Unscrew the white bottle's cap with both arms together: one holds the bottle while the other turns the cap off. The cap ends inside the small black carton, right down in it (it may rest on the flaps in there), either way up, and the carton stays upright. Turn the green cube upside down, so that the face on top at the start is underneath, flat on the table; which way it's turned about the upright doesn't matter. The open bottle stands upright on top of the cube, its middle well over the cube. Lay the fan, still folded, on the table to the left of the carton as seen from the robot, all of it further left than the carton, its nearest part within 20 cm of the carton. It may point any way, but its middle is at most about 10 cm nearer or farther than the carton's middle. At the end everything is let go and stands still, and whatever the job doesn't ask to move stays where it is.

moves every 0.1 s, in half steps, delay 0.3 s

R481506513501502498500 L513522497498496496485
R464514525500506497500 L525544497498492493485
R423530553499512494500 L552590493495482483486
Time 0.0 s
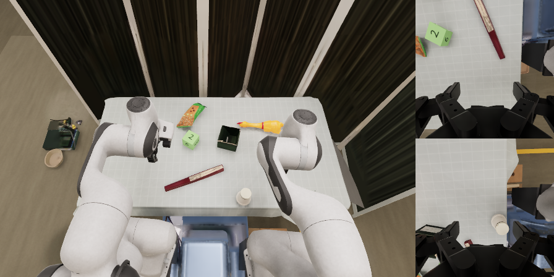C562 R570736343501600497493497400085e559651228 L445734358498600503492503400085e435651238

R387546575498518493500 L579632489493474477500
R360558595495520493500 L597666486490468474500
R347566605494522492500 L601680484489466473500
R344568612492522494500 L601684484489466473500
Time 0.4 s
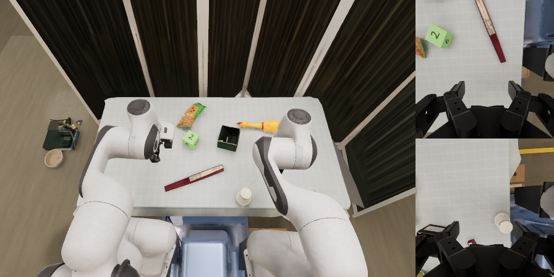C562 R564738348505600500489500401085e558649232 L450740358504600504498504400070e435650240

R345570616491524495500 L599680486492466472500
R348568616491524495500 L597676486493466474500
R353568617491524492500 L592674485493468474500
R357568618492524491500 L570652487494476482500
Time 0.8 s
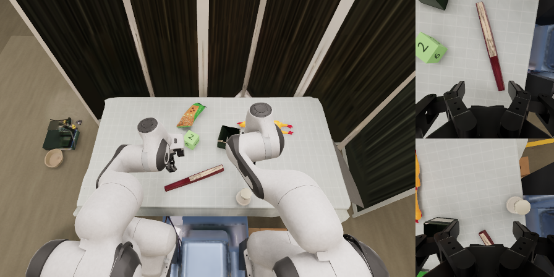C562 R542745361510599499479502402085e556645250 L465765356519598504514501401070e435646254

R356568620492522491500 L545636493495484491500e575504683
R354568618492522491500 L527618502495488496500
R354568616490524490500 L522604511497490497500
R354568616490524490500 L515594517498494499500
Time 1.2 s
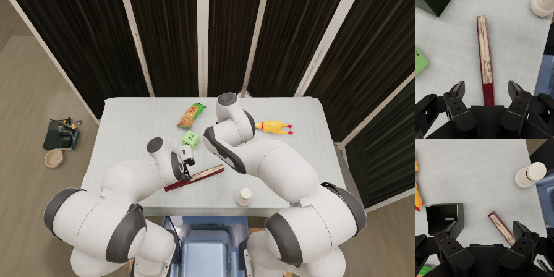C562 R520753376513599497468501405085e554645276 L478786353533594506529496404070e439643276

R351570616489524488500 L506590518
R353570617490524487500 L499568517
R353570620491524485500 L497548513
R365586614493524486500 L498528512
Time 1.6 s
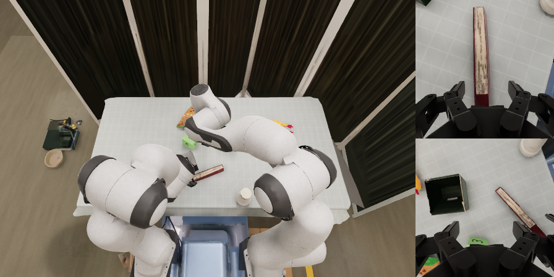C562 R499761390516598492458500409085e549655301 L481799352536593506533494406070e449645292

R379600607495522488500 L498514509
R423606579496516489500 L496508507
R463604552498512490500 L496508505
R490572531501508493500 L495508503
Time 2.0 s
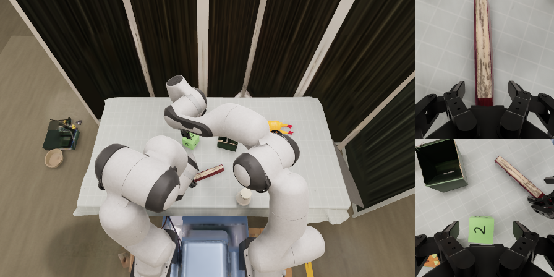C562 R478770404520597487449499414085e539673321 L481804353535594505532493406070e453648299

R505536519501506493500 L497508500
R506506515502504494500 L499508502
R503494513504502495500 L500506500
R502496507504502495500 L502504501
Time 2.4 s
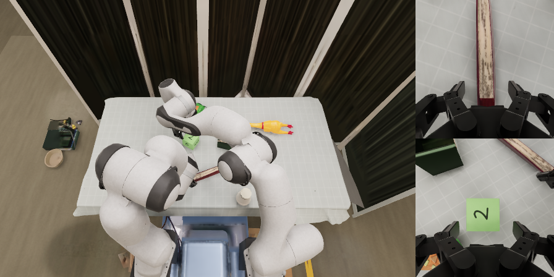C562 R473784408521596483445497416085e531688329 L481804354534594506533494406070e454648300

R503500503502500494500
R504504501502500494500
R503504500
R502504501
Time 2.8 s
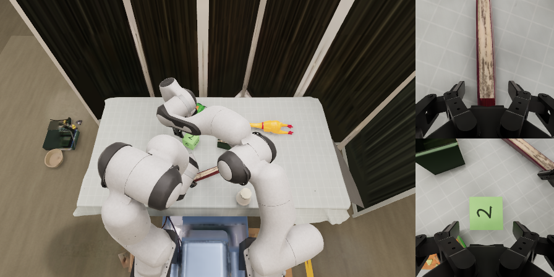C562 R473783410521597484445498417085e531689329 L481805354533594506533494406070e455648301

R500504503
R500504503
R500504503
hold
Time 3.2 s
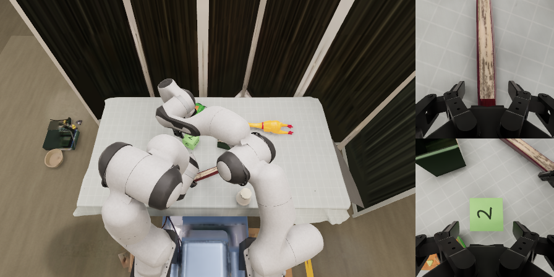C562 R473783410523596485445500416085e531689329 L481805354533594506533494406070e455649301

hold
hold
hold
hold
hold
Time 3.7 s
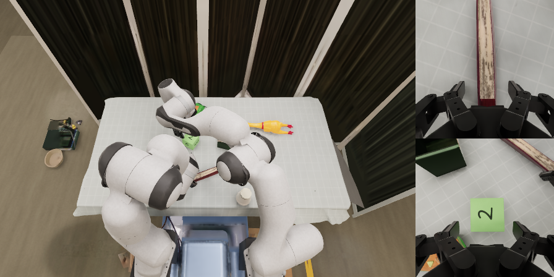C562 R473783410523596485445500417085e530690329 L481805354533594506533494406070e455649301

R500516497494500492500
R500532497488500483500
R502562494483500476500
R501588496482498472500
R505596497485498480500
R510594498490498487500
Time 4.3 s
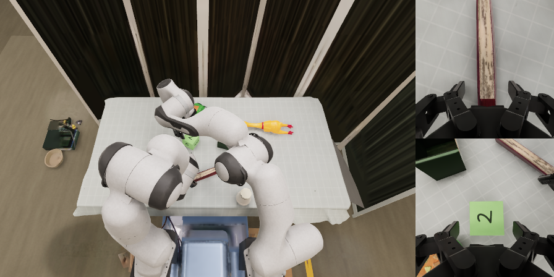C562 R475785408530593480444500417085e527696330 L481805354533594506533494406070e455649301

R510566503494498495500
R513530506
R509500508
R505486509
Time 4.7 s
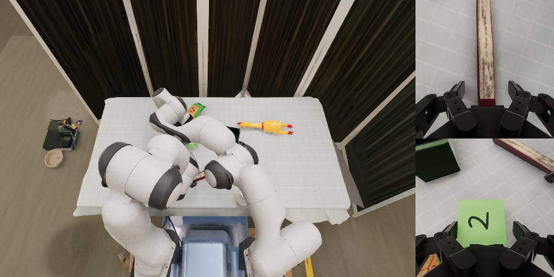C562 R476801406540588475444501417085e520711331 L481805354533594506533494406070e455649301

R502484507497496503460
R502488504497494503460
R503492503497494503460e504490501
R503494500497494503460
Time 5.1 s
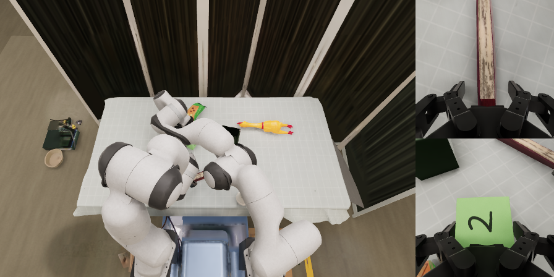C562 R476802407540588474443502418083e520715331 L481805354533594506533494406070e455649301

R504496498497496503460
R504496498497498503460
R504476498499498504460
R501454498501500506490
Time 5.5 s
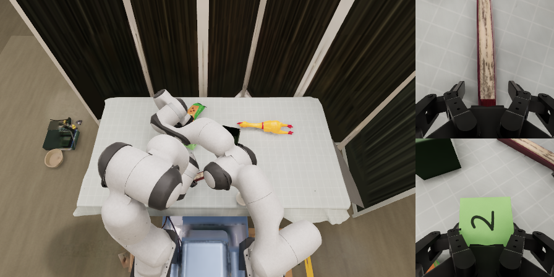C562 R476801407540588475445501417059e520714331 L481805354534594506533494406070e455648301

R507410495505500512490
R510370490509498518490
R525370476511496524490
R541382459511492527490
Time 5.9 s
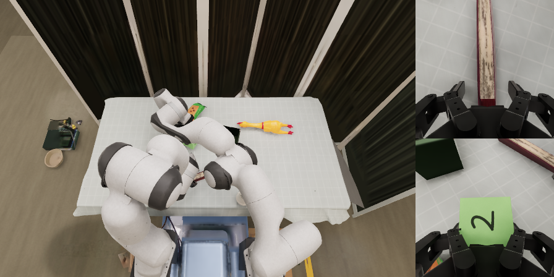C562 R476797408539589476446501416059e522708331 L481805354534594506533494406070e455648301

R557416443511490527490
R568448429508490528490
R577470421508488528490
R580478421510486532490
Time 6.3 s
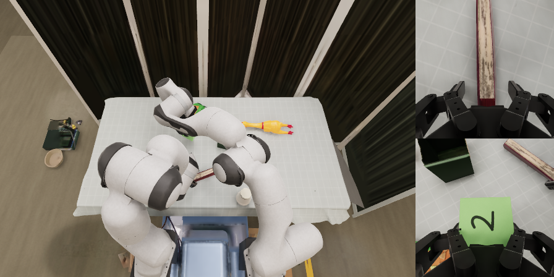C562 R479779411528595486450502414059e531688328 L481805354534594506533494406070e455648300

R588482417512484536490
R595480415514482540490
R613478406516478547490
R627476402518476554490
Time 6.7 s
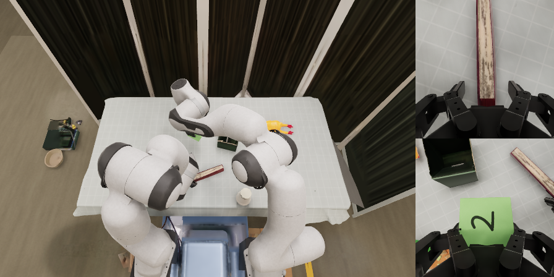C562 R489775405514599494458501409059e545668318 L481805354534594506533494406070e454648300

R631478403518476551490
R632480409519478546490
R618484418516482541490
R601488427515482538490
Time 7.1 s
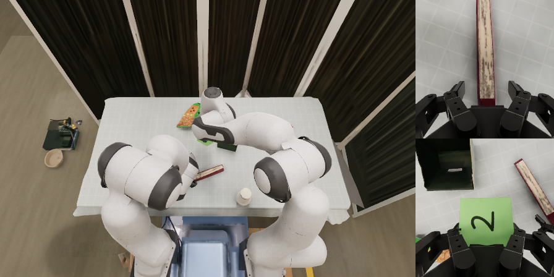C562 R504773396486599501472497404059e556654303 L481805354534594506533494406070e454648300

R600498435513482541490
R577502450511486534490
R592512444507482542490
R609528442504476552490
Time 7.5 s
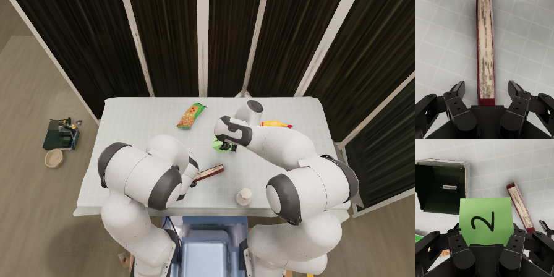C562 R521772386463593504485498401059e561647289 L481805354534594506533494406070e454648300

R629544437502472564490
R638562442500472570490
R630580454496474574490
R583596480494484567490
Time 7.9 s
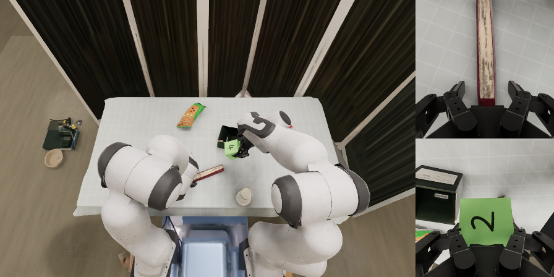C562 R538775375443582499501499400059e566647288 L481805354534594506533494406070e454648300

R545608505493490559490
R511600522493494543490
R490584525493494533490e577598599
R488558524495496522490e545572571
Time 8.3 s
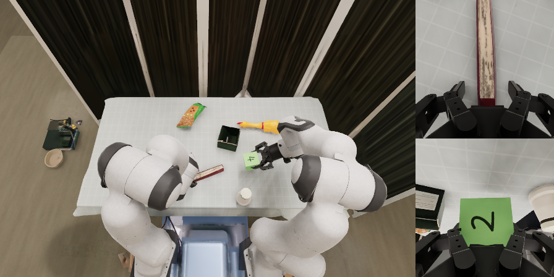C562 R556786366420560492511501401059e582654299 L481805354534594506533494406070e454648300

R494536521497496513490
R499520520499498507490
R499512517
R499506514
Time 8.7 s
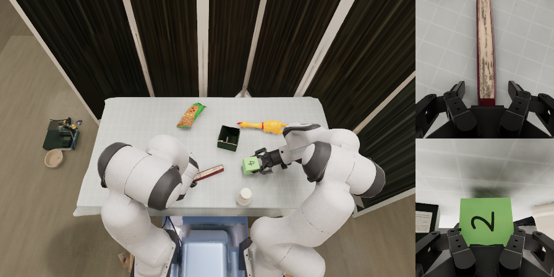C562 R555798367413548489513500401059e593665310 L481805354534594506533494406070e454648300

R498504512
R498506512
R498506512
R497506510
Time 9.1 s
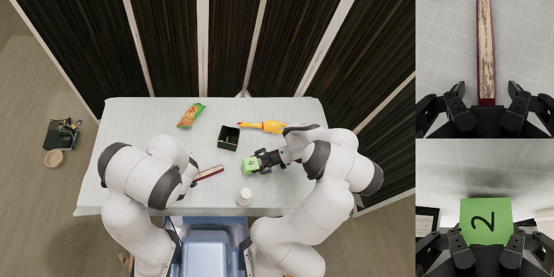C562 R555799368413548489513500401059e594667312 L481805354534594506533494406070e454648300

R498504509
R499504504
hold
hold
hold
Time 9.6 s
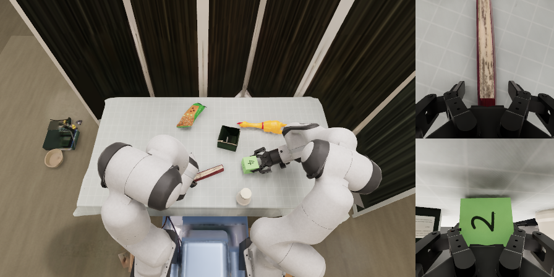C562 R555800369412547488514500401059e594669314 L481805354534594506533494406070e454648300

R500496500
R500496500
R500496500
R500496500
R500496500
R500496500
R500496500498500499525 L500500500500502500460
R500496500498500499525 L501498498500502500460
R500496500498500499525 L501498498500502500460
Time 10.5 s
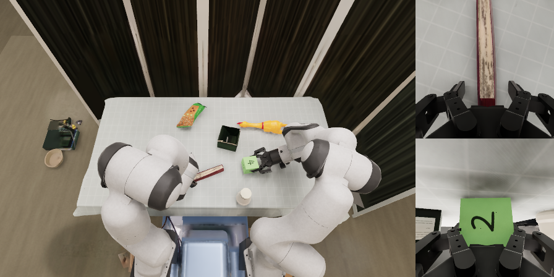C562 R555800369412546488514500401059e595669314 L481805354534594506533494406070e454648300

R500496500498500499519 L501498498500502500460
R522482502500500497506 L500498500500502500461
R546470504 L498500499500502500470
R563450505503500477500 L498500499500502500470
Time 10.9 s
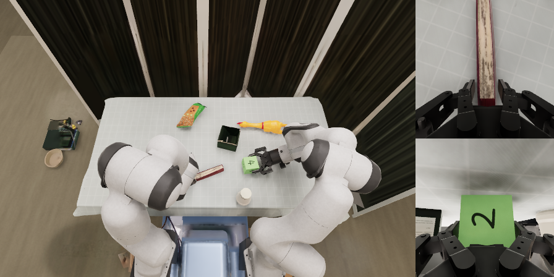C562 R555800369412546488513500401084e594669314 L481805354534594506532494406030e454648300

R576434505504500457500 L498500499500502500470
R557430500507500438500 L496476502
R532432493511498426500 L495452506
R495448478511498421500 L472442550
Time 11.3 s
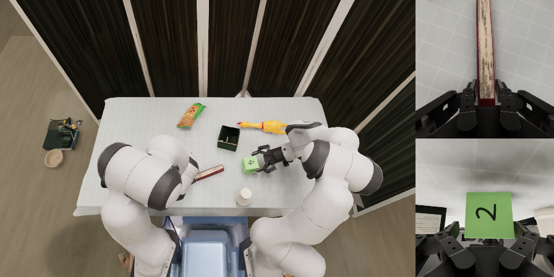C562 R562795372415552489513499401084e591665310 L481804354534594506532495405030e454648300

R471462466510496418500 L451436592
R459476459509496420500 L428450632501492496490
R458486460511498421500 L414470659500492497490
R461492463512498422500 L414488672498492499490
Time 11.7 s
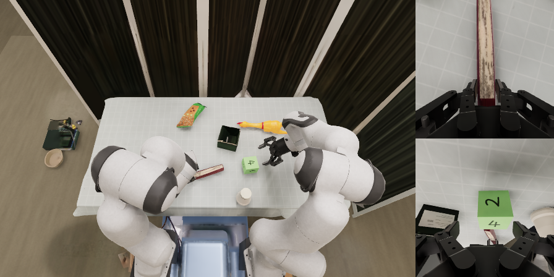C562 R566785375439579492512500401084e579653298 L479799358533594504528495404029e450647298

R465494467512498422500 L420504677499492502490
R467498471514498423500 L436526657496494505490
R466500475514498426500 L448544636495496506490
R464504478514498429500 L468560596493498505490
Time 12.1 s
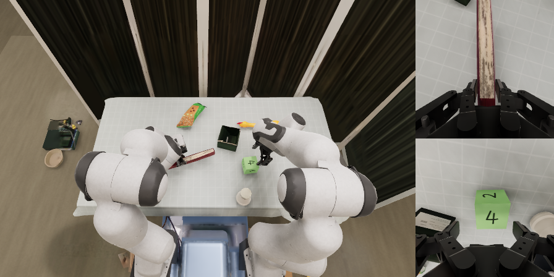C562 R558782372475597495513498401084e565646286 L465791379536593507530496405029e445647301

R464506481516498430500 L480568566495498506490
R461510484514498432500 L489564542496500505490
R461512484513498433500 L496552530
R464514491507498447500 L501538527
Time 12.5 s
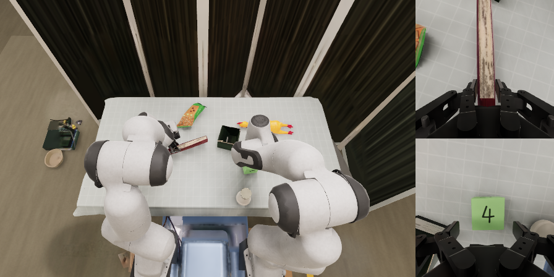C562 R553782370516599500512499401084e559645281 L459796394535594506531495405029e447652311

R465516502504496460500 L504528527
R474520510501496477500 L507520526
R484522513498498490500 L507516526
R493524512 L507514526503494500490
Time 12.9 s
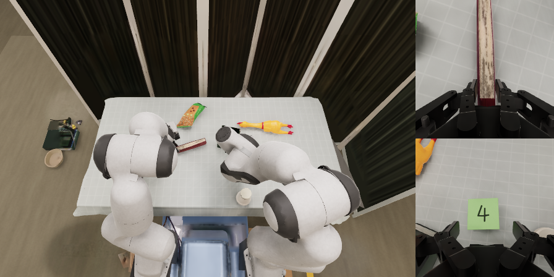C562 R548780366547588507512502401084e556645283 L457801394533594504530493405029e449655317

R496522507 L504512527503494500490
R498520506 L504512527503494500490
R496518505 L502514523
R497518503 L502512517
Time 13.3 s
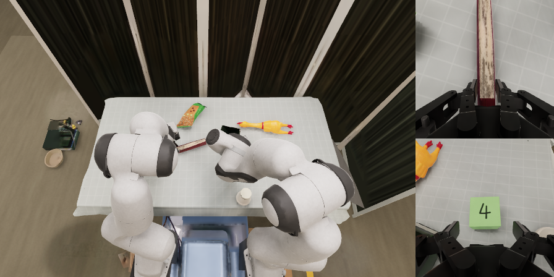C562 R547781367551586507512502401084e556646286 L458802395534594504530493405029e449656318

R497514503 L501510508
R497508503 L499504504
hold
L498494499
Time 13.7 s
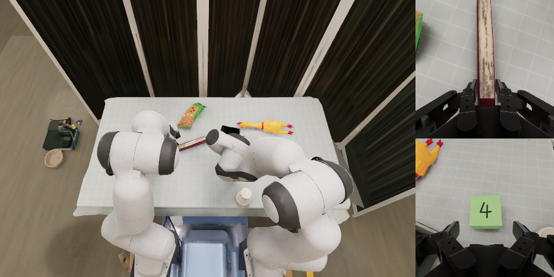C562 R547783368551586507513500401084e557647288 L458803397534594505532493405029e450657320

R500496500 L500494497
R501496498 L501494496
R501496498 L501494496
R503496497 L501494496
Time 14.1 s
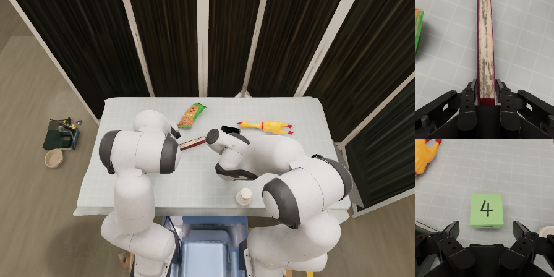C562 R546784368551586506513500401084e557647290 L458804398533594505532494406029e450658321

R501496496 L501494496
R503496497 L501494496
R503496497 L501494496
R503496497 L501494496
R503496497 L499496494
R503496497 L498498493
R503496497 L498500493
R503496497 L498500496
R503496497
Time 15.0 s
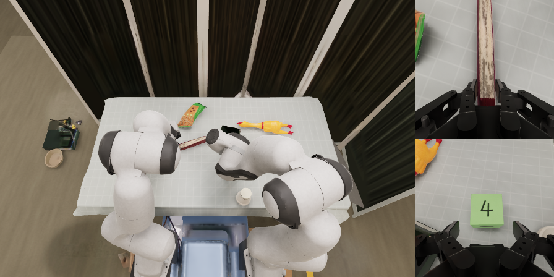C562 R546784368551586506513500401084e557647290 L458803398534594506532494405029e450657320

R503498497
R501498496
R501500496
hold
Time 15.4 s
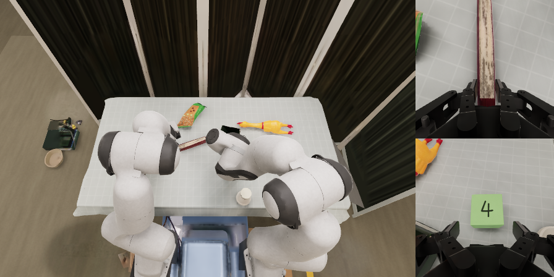C562 R546783369551586507513500401084e557647289 L458803397534594506532494405029e450657320

hold
hold
hold
hold
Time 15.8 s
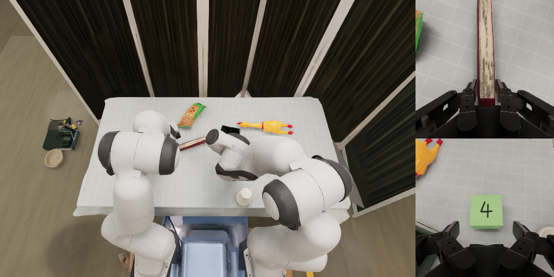C562 R547783368551586507513500401084e557647289 L458803397533594506532494405029e450657320

R509522502
R520544501
R536576503
R546608504499500502500
R542614506496502505500
R535610505495502506500
R516582508495504506500
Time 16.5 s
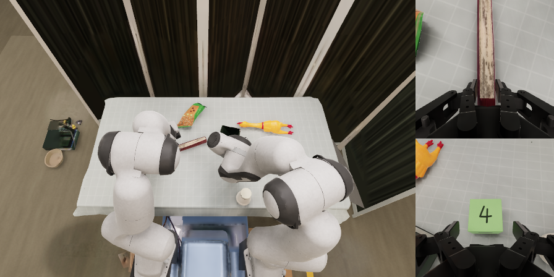C562 R552787368554584510515502401084e558648292 L458803397533594506532494405029e450657320

R503552513498504506500
R493530518
R491520521
R494518521500502503460
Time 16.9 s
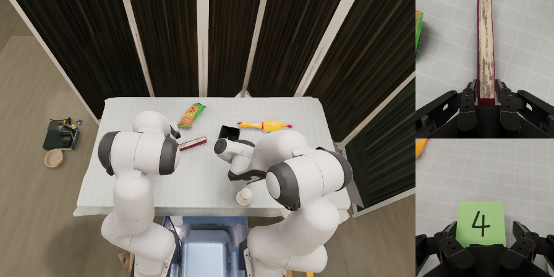C562 R557799366553585507514499401084e562651300 L458803397533594506532494405029e450657320

R492518519500502503460
R495518516500502503460 L500500503500500500523
R495518509499500502460 L499500502500500500523
R496518507499500502460 L499500502500500500523
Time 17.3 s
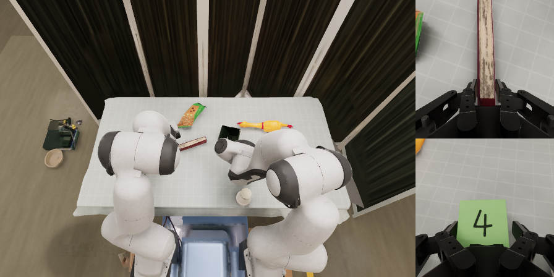C562 R557799367552585508514500401067e562652301 L458803397533594506532494405029e450657320

R496516507499500502460 L499500502500500500516
R496500507498500512460 L498476499500502500500
R496484507495500522490 L495452496500504500500
R496470505493502543490 L527424467499538504500
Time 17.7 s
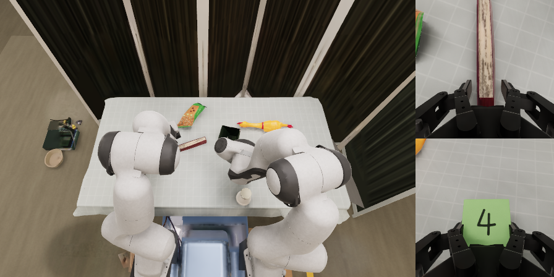C562 R556799368552585508514500401059e563652301 L458803397533594506532494405052e450657319

R496458502492502561490 L559402434496570507500
R498462493494500567490 L596402398497598510500
R504470480495500566490 L620410376500616513500
R507480469497500554490 L627426364503626515533
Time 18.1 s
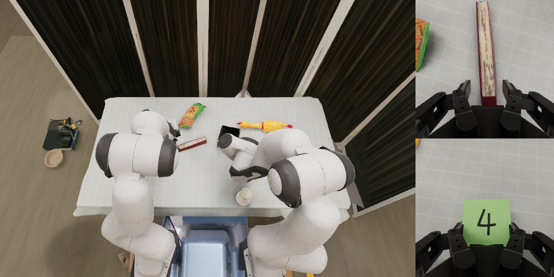C562 R556797370538592503511499401059e564651299 L460796397532595502518496402052e449654314

R508486465496500546490 L627438361506634515533
R505488468497500542490 L621450364509636515532
R504486473498500540490 L613458371510636513520
R506486474499502546490 L608466377512638510507
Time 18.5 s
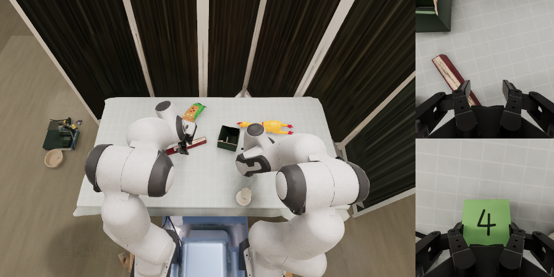C562 R556795370505600499510499400059e567649293 L481783381522597487459497409065e448648301

R509488474497502552490 L606474380514638509500
R511488470496502559490 L603482383515638507500
R509486476497502564490 L602488385516638505500
R503484487499502571490 L602494387517638504500
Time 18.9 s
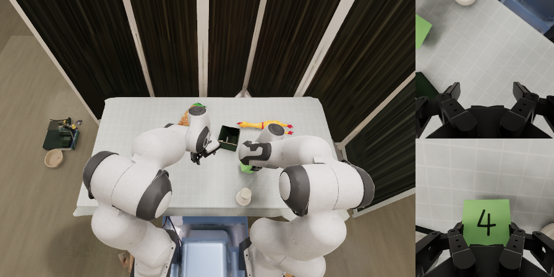C562 R557795368480598498507499400059e570648292 L502777363507598483410499457085e449645292

R495486496499504574490 L603498393518638500500
R490492502501504578490 L606500398518638497500
R491498508502506579490 L608502402518636494500
R490510512503506572490 L601520412515628491500
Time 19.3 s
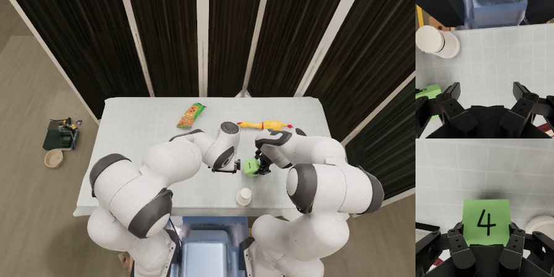C562 R560793363451587495506497400059e577650292 L522775345498599489403501526085e452645287

R489520517505504563490 L595538422513618490500
R484524520505504551490 L558566457509580495500
R479522522506502541490 L527586486507546501500
R479518522507502529490 L502574507505522504500
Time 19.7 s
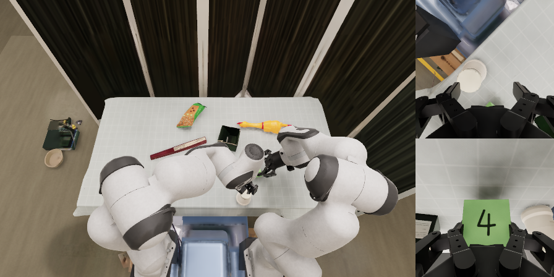C562 R561794361426567494504496400059e591656296 L540775329501600497440503580085e456645284

R484512520508500519490 L494554513503512505500
R487506515507500514490e513520519 L494528513505510504500
R491500514508500509490 L495512516505508504500
R491498511508500506490 L497504516504508501500
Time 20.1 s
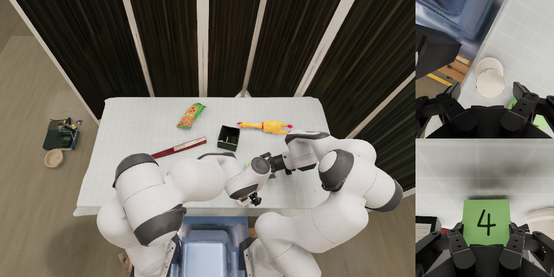C562 R560800362417555495503496400059e602664301 L544784325502600498454502589085e461647287

R491496511506500505490 L497504516504506501500
R491494511506500505490 L497504513503504503500
R491494511506500505490 L498504509
R491496511506500505490 L500504503
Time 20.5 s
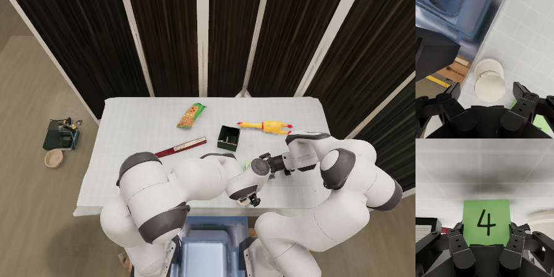C562 R560801362416553495504496400059e604666302 L544785326501600499456501590085e463647288

R491496511506500505490 L503504497
R491496511506500505490 L504504495
R492496509505500504490 L503504497
R494496508
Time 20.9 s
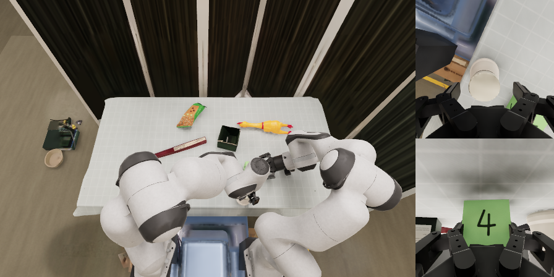C562 R560801363415553495504497400059e603666303 L543785327500600500457500590085e463647288

R496498505
hold
hold
hold
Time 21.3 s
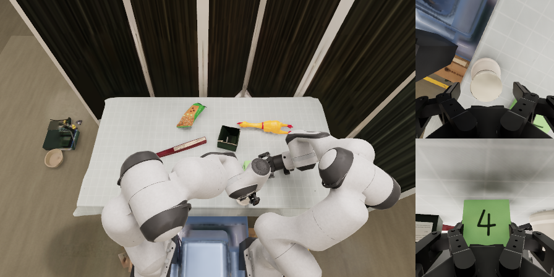C562 R559800364415552496504499400059e603666303 L544786327500600500457500590085e463648288

hold
hold
hold
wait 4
L498496499501500498460
